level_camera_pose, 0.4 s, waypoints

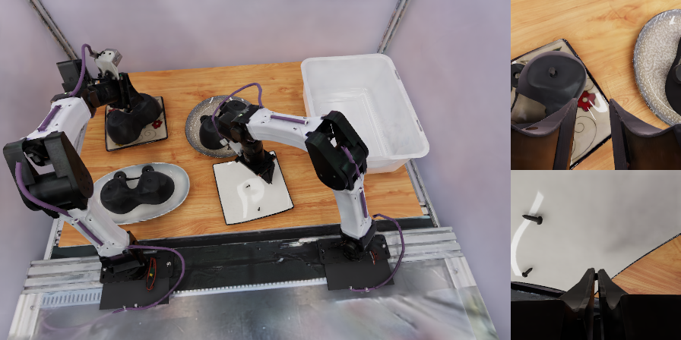R 29 797 397, 12 99 -3, 68 -6 73, 6. L -377 679 625, 38 51 77, 92 -18 -34, 29. Camera 847, -1 88 47, 100 1 0
R507699349512599497568494573006 L406670406538551577592482466029

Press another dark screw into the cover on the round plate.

R499689357492598516565493576000 L414665391534561571592496460030
